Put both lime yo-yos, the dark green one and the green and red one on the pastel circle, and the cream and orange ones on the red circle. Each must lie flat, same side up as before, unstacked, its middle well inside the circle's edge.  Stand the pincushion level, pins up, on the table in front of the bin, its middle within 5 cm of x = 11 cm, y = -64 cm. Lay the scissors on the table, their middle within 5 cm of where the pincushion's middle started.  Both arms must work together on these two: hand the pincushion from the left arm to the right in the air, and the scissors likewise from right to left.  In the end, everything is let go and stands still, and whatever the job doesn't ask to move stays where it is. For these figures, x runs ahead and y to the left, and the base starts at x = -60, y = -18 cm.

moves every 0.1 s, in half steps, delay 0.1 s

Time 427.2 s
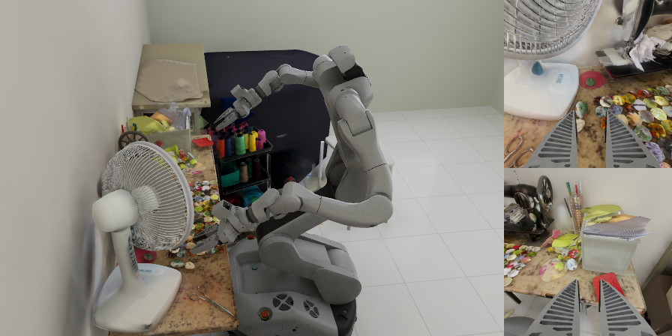C534 R457776742421557478473500596035e605737751 L440789557420560506508500600051e590731531 E500533

L392504499
L390502495
L400498492
L410496493
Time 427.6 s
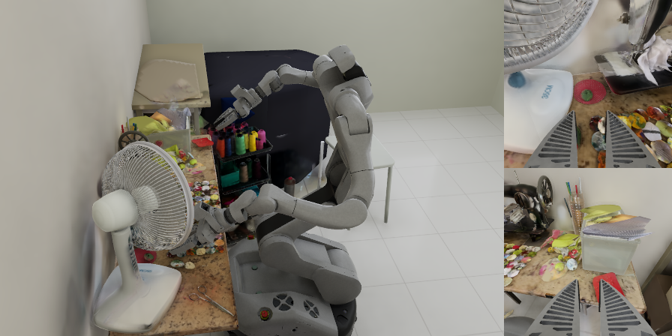C534 R457776742421557478473500596035e605737751 L421793558420560505507501600051e573735534 E500533

L434496495
L450494495
L474494495
L488492495
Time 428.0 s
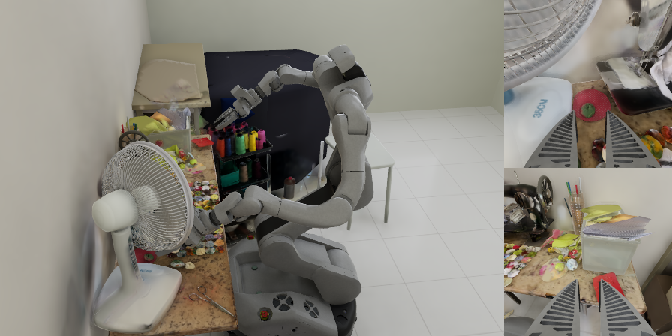C534 R457776742421557478473500596035e605737751 L412794558419559505506500600051e564736535 E500533

L494494495
L496496496
L496496496
hold
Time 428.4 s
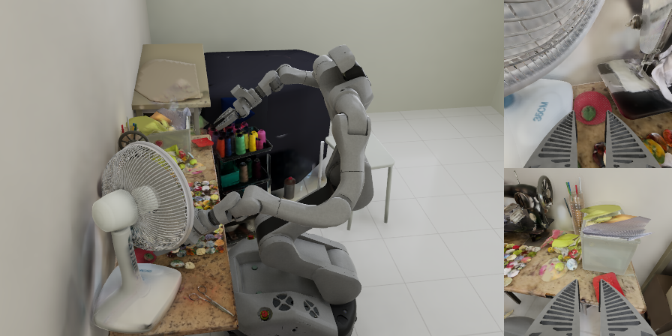C534 R457776742421557478473500596035e605737751 L411793558419558504506501600051e563736535 E500533

hold
hold
hold
L482518500
L466534499
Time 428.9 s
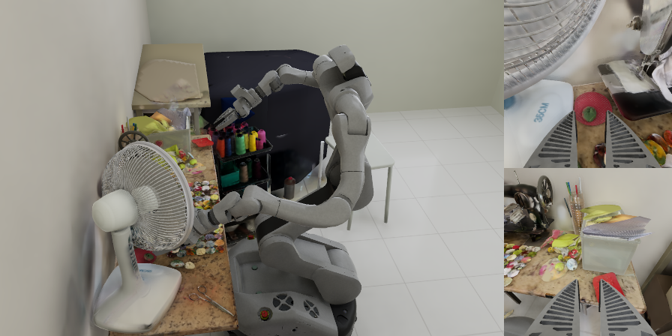C534 R457776742421557478473500596035e605737751 L410795557419559504506501600051e561736536 E500533

L458532500
L456524498
L464518500
L470514501
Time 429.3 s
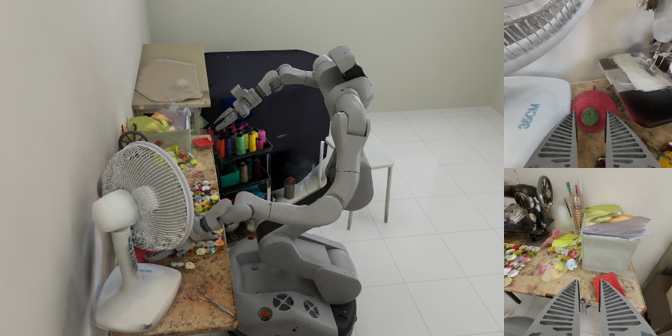C534 R457776742421557478473500596035e605737751 L403802557419559504506501600051e556736539 E500533

L482506500502500500495
L492500499502500500495
L498498500500500502489
L500498500500500500489
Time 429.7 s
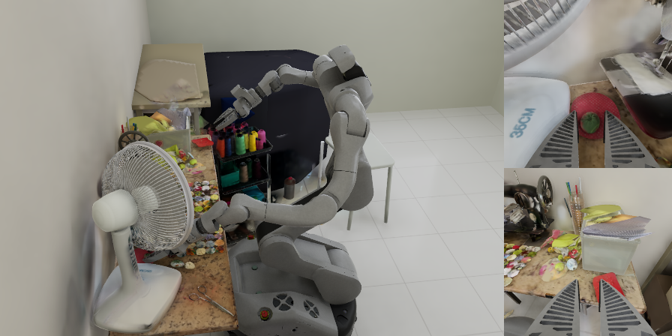C534 R457776742421557478473500596035e605737751 L401802557419558505506501600042e553736540 E500533

L500500500500500500489
L500500502500500500489
L500500502500500500489
L500500502500500500489
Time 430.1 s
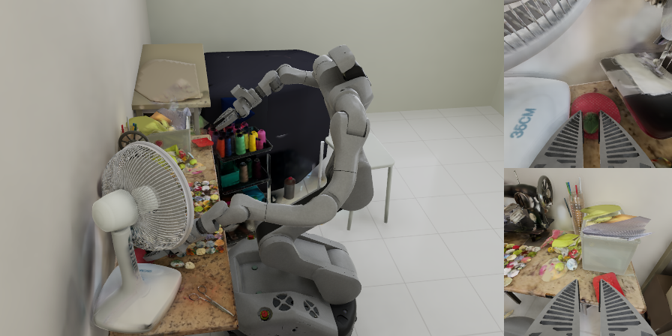C534 R457776742421557478473500596035e605737751 L401803557419559505506501600023e553736540 E500533

L500500500500500500489
L500500500500500500489
L500500500500500500495
L500500500500500500495
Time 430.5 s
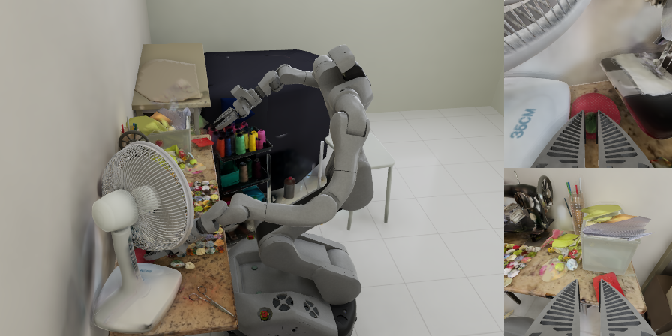C534 R457776742421557478473500596035e605737751 L401803557419558505506501600020e553736539 E500533

L500500500500500500495
L500500500500500500505
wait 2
L518484498
L536468498
L559468494
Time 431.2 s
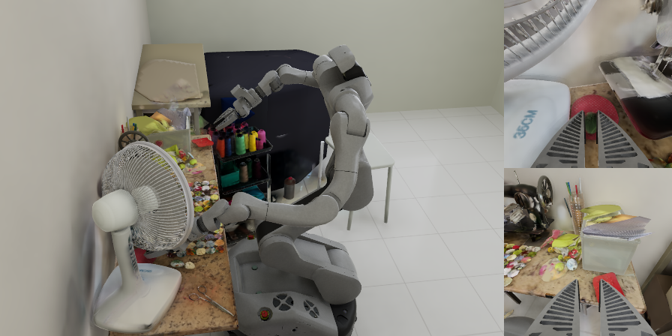C534 R457776742421557478473500596035e605737751 L403798557418558505506501600020e557736538 E500533

L573472495
L590474501
L602474506
L592486540500506496500
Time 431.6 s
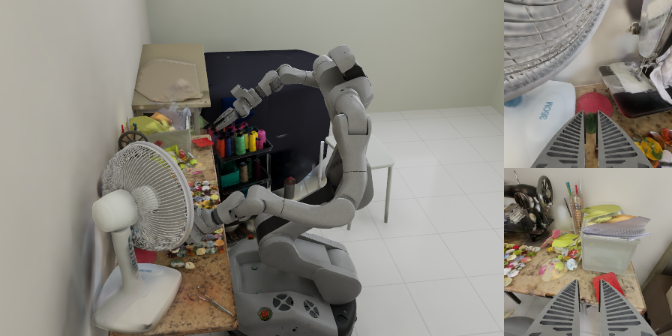C534 R457776742421557478473500596035e605737751 L418789556418557504506501600020e569736535 E500533

L577496570500510496500
L550500604500514498500
L531504626500516498500
L518504639500516498500
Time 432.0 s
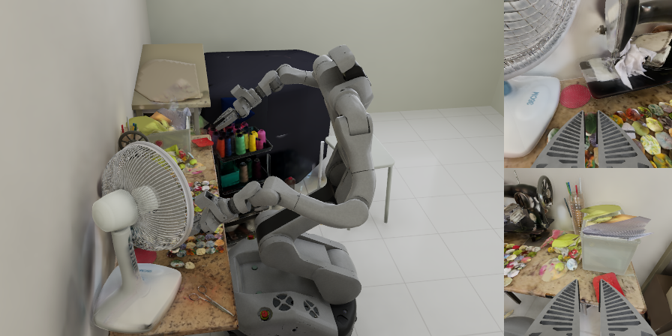C534 R457776742421557478472500596035e605737751 L430789576420559511514501599020e576738536 E500533

L508498636500516500500
L504494633500516502500
L503494629500516502500e463536543
L503494631500516502500e459534546
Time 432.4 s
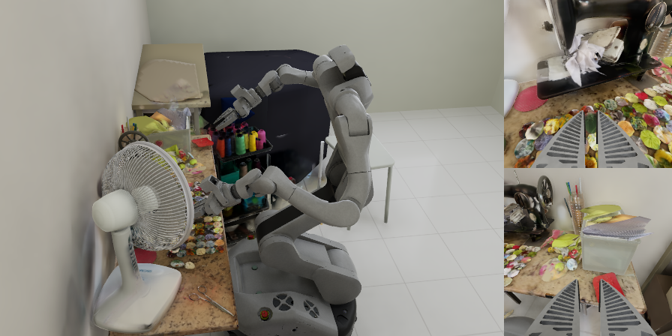C534 R457776742421557478472500596035e605737751 L432790603422559520526501597020e570744542 E500533

L504494635502516502500
L501492631502516502500
L501494631500516502500
L501496629500514502500
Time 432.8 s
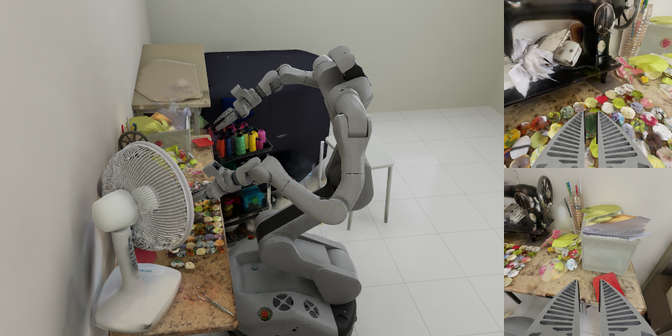C534 R457776742421557478472500596035e605737751 L435790631425559530537500593020e561749552 E500533

L501496629500514500500
L501496629500514500500
L499496631500516502500
L499496631500516502500
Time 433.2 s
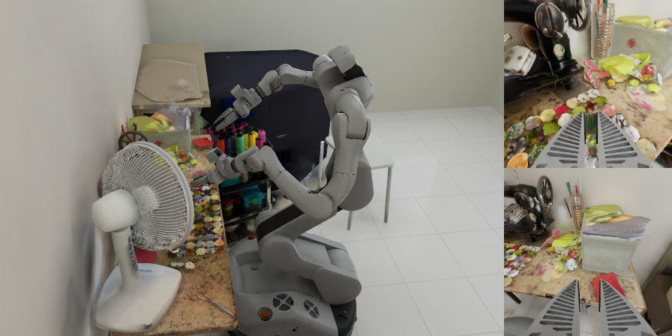C534 R457776742421557478472500596035e605737751 L437791659429559538548500588020e551752563 E500533

L499494631500514502500
L498492635500514502500
L498494635502516502500
L496496622502514502500
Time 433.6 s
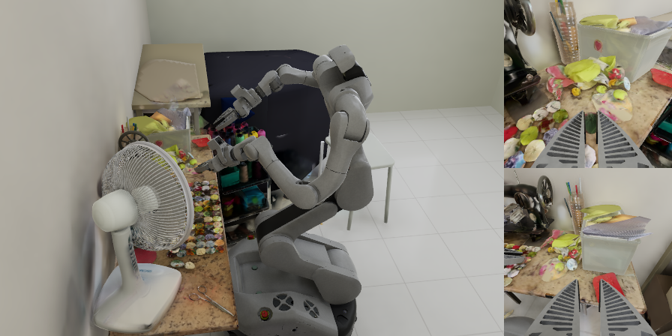C534 R457776742421557478472500596035e605737751 L439792686433559546557501582020e541751576 E500533

L497500610500512500500
L494508580500508500500
L491514551
L490532523
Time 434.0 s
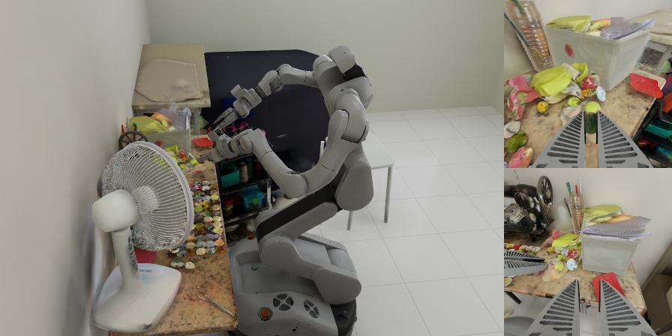C534 R457776742421557478472500596035e605737751 L438795702436559550562501579019e534749586 E500533

L491542511
L492542501
L494536499
L496520498
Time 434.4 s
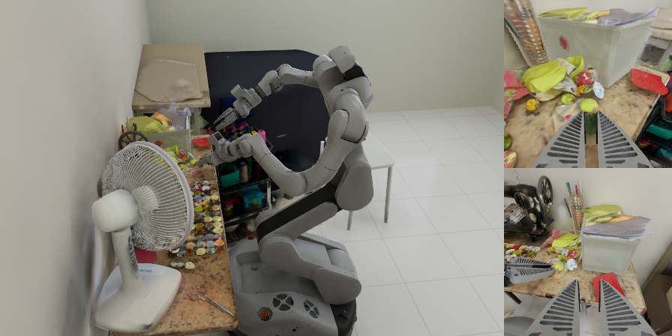C534 R457776742421557478472500596035e605737751 L437802704436558550562500578019e534749588 E500533

L498510496
L498504498500502500516
L498504498500502500516
L496504496500500502510
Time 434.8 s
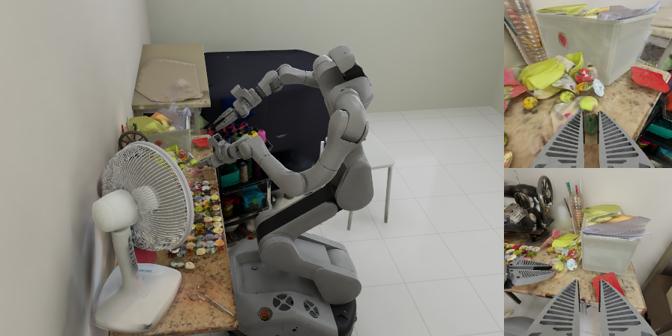C534 R457776742421557478472500596035e605737751 L437802704437558551563500578033e534749587 E500533

L498502496
L500504496
L500502498
hold
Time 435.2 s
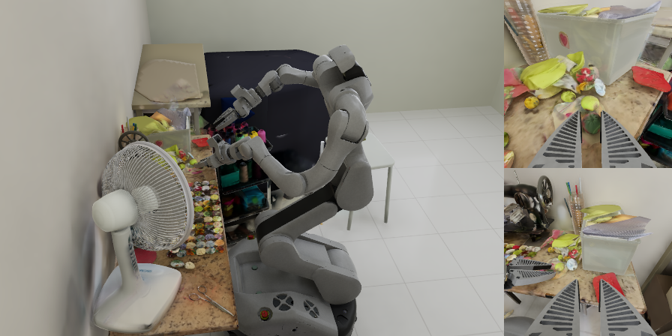C534 R457776742421557478472500596035e605737751 L437803704436558551562501578034e534749587 E500533

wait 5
L500478500
L502456496
L494444477502506500500
L488440465504512502500
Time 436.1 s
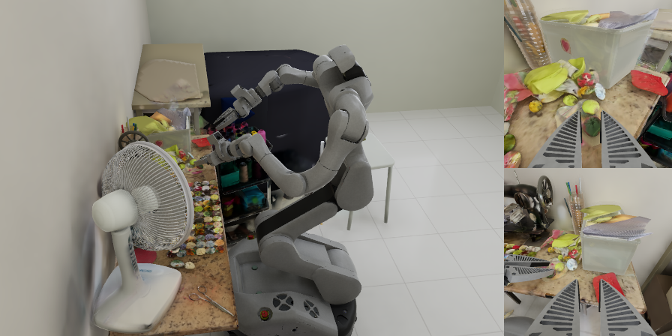C534 R457776742421557478472500596035e605737751 L437796703437557552564500577034e533747584 E500533

L469458453503516506500
L458474456505518507500
L445498464505516507500
L440518474503512506500
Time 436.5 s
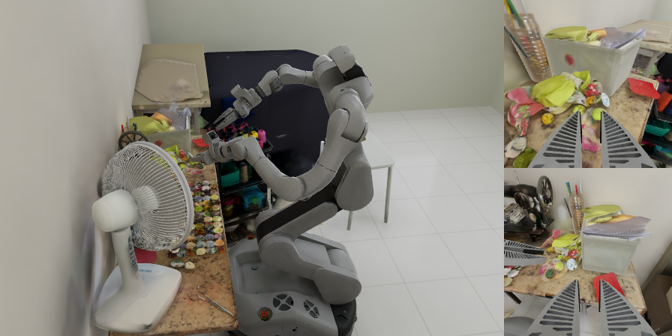C534 R457776742421557478472500596035e605737751 L433790697442553561572500569034e530743575 E500533

L455522489502506504500
L470518501
L485510507
L494500503
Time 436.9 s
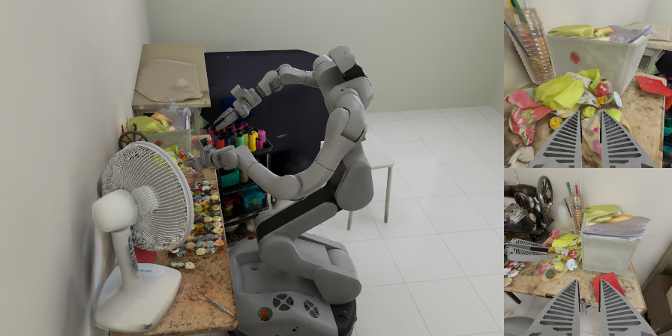C534 R457776742421557478472500596035e605737751 L425795695443551564575500566034e526740573 E500533

L496496502
L498496502
L498496500
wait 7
L487516513
L473532525
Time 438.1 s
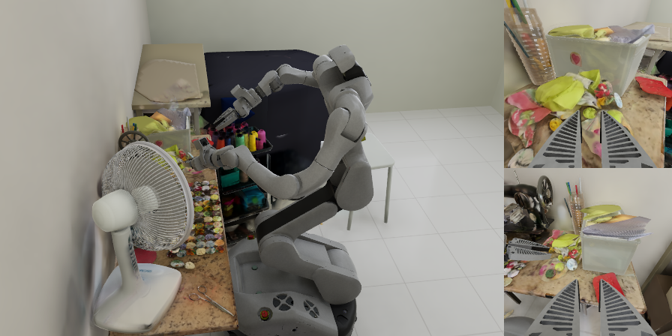C534 R457776742421557478472500596035e605737751 L424795696443551564575500566034e525739575 E500533

L470534533
L473528531
L479522528
L482518522
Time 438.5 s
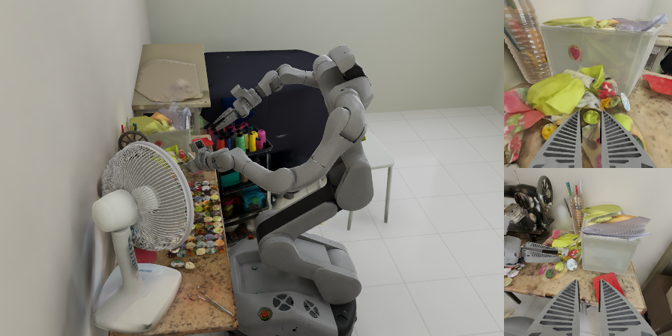C534 R457776742421557478472500596035e605737751 L419802701443551564575500566034e522738582 E500533

L491508513500500502495
L497502506500500502495
L500502502500500500489
L500502502500502500489
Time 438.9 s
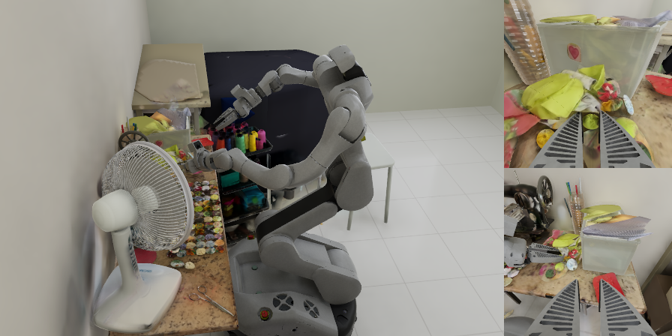C534 R457776742421557478472500596035e605737751 L418802703443551564575500566024e521737585 E500533

L500504500498502500489
L500502500498500500490
L500502500500500500491
L502502500500500500495
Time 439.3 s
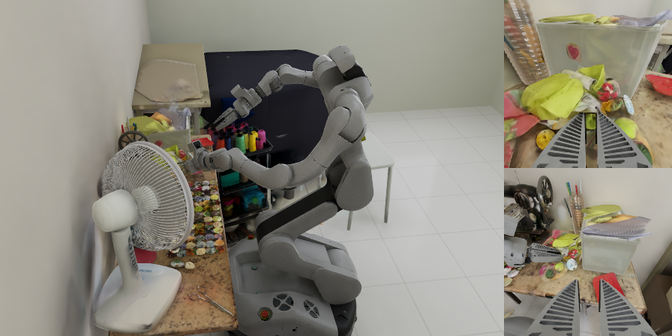C534 R457776742421557478472500596035e605737751 L417802703443551564575501566017e521736585 E500533

L502502500500500500495
L502504500500500500495
L500502500500500500505
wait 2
L509482491
L516466482
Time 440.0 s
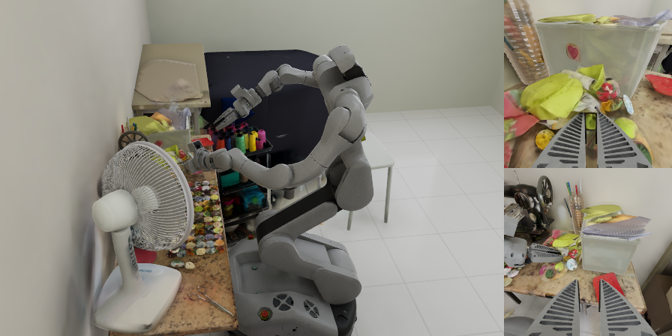C534 R457776742421557478472500596035e605737751 L418801703443551564575501566017e521737583 E500533

L527458471500502500500
L534458467500504498500
L533468473500506498500
L528480481500508500500
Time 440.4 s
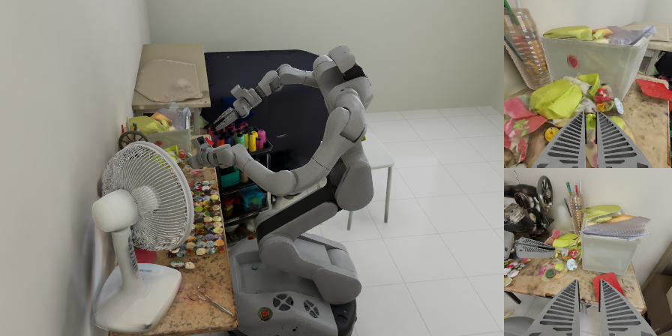C534 R457776742421557478472500596035e605737751 L424793698444551566577501564017e523738576 E500533

L512508501500508500500
L496532518500508498500
L490538521
L488530515
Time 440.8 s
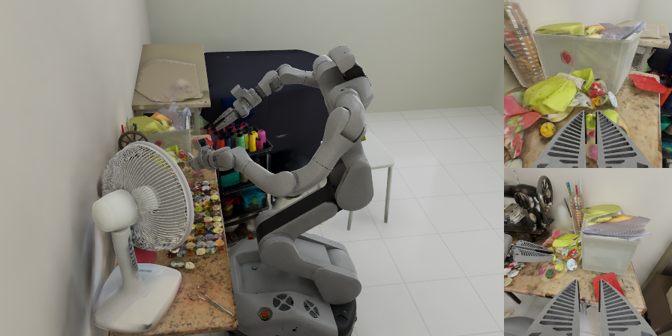C534 R457776742421557478472500596035e605737751 L425798700448551568580500560017e523737576 E500533

L495528510
L497524506
L498514504
L500504502
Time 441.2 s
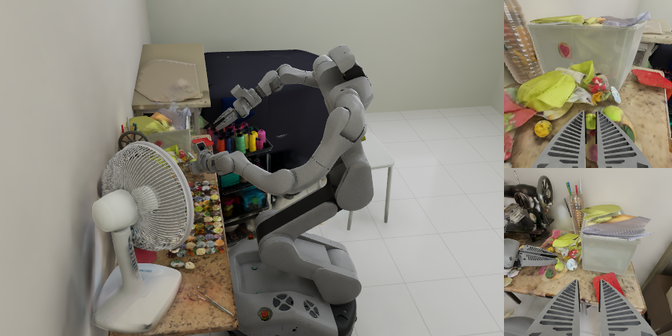C534 R457776742421557478472500596035e605737751 L424803701448551569580501560015e522737578 E500533

L502500502500502500517
L502500502500502500517
L500498500500500500511
L498496500
